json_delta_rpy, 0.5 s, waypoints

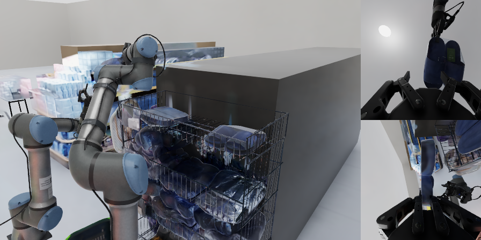R 455 55 1527, 27 93 -25, -23 -19 -96, 20. L 408 226 1395, 23 -25 94, 83 -46 -33, 87. Camera -279 -1003 1648, 69 65 -31, 68 -73 0

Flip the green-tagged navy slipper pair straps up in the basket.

{"right": {"position": {"x": -18.5, "y": 13.9, "z": 17.8}, "rotation": {"roll": 0.8, "pitch": 0.7, "yaw": 0.8}, "grip": 0.00}, "left": {"position": {"x": 11.1, "y": 5.1, "z": 14.2}, "rotation": {"roll": 10.1, "pitch": -8.1, "yaw": 2.3}, "grip": 1.00}}
